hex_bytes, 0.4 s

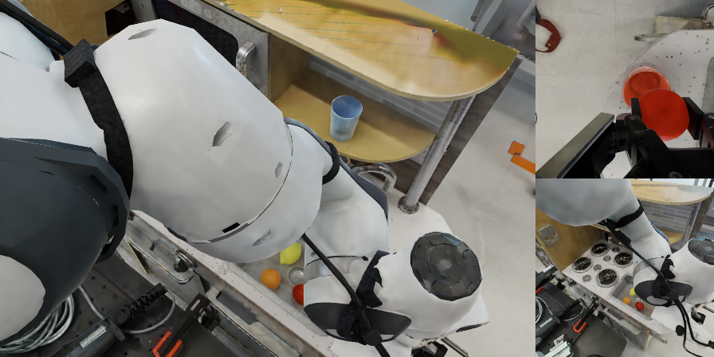R 193 747 172, 5 100 2, -80 3 61, 42. Camera 849, 0 84 54, 100 0 0

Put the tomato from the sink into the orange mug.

8007FE806800800800F8E
